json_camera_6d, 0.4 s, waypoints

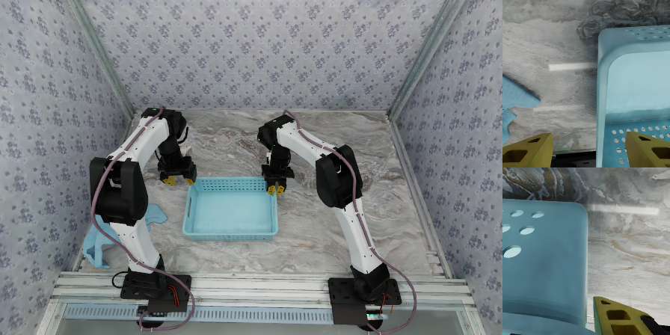R 78 83 952, -9 85 51, 99 5 9, 7. L -224 48 907, 8 72 69, 100 -3 -9, 47. Camera 902, -1 -57 -82
{"right": {"position": [0.078, 0.083, 0.952], "rotation": [-0.049, -0.519, 0.854, 0.995, 0.053, 0.089], "gripper": 0.007}, "left": {"position": [-0.224, 0.048, 0.907], "rotation": [0.039, -0.692, 0.721, 0.996, -0.033, -0.086], "gripper": 0.047}}

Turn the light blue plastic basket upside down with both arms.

{"right": {"position": [0.077, 0.084, 0.952], "rotation": [-0.049, -0.518, 0.854, 0.995, 0.053, 0.089], "gripper": 0.000}, "left": {"position": [-0.213, 0.047, 0.901], "rotation": [0.021, -0.658, 0.753, 0.992, -0.077, -0.095], "gripper": 0.046}}
